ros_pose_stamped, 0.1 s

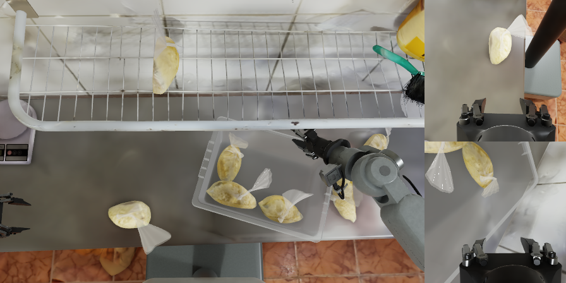R 477 -253 195, 55 40 -73, 55 49 68, 65. L 232 473 213, -1 -42 -91, -99 -12 6, 63. Camera 163 -5 1158, 28 -2 -96, 0 -100 2
right_pose: {position: {x: 0.4765, y: -0.2530, z: 0.1954}, orientation: {x: 0.392, y: 0.845, z: 0.319, w: 0.176}}
right_gripper: {position: 0.0647}
left_pose: {position: {x: 0.2323, y: 0.4728, z: 0.2131}, orientation: {x: 0.737, y: -0.642, z: 0.137, w: 0.162}}
left_gripper: {position: 0.0631}

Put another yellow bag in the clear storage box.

right_pose: {position: {x: 0.4794, y: -0.3286, z: 0.1987}, orientation: {x: 0.411, y: 0.837, z: 0.299, w: 0.203}}
right_gripper: {position: 0.0657}
left_gripper: {position: 0.0642}
